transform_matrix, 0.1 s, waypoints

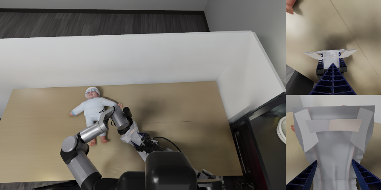R 342 117 77, 55 79 -26, 82 -57 0, 78. L 370 160 214, 8 -6 -99, 82 -57 10, 0. Camera 70 58 1257, 48 0 -88, 0 -100 0
right matrix: 0.153 0.822 0.548 0.342 0.215 -0.569 0.793 0.117 0.964 -0.004 -0.265 0.077; gripper: 0.078
left matrix: 0.569 0.818 0.079 0.370 0.822 -0.566 -0.061 0.160 -0.006 0.100 -0.995 0.214; gripper: 0.000

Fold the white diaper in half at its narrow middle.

right matrix: 0.153 0.822 0.548 0.337 0.215 -0.569 0.794 0.110 0.964 -0.004 -0.264 0.076; gripper: 0.050
left matrix: 0.572 0.817 0.078 0.382 0.820 -0.568 -0.062 0.181 -0.006 0.100 -0.995 0.190
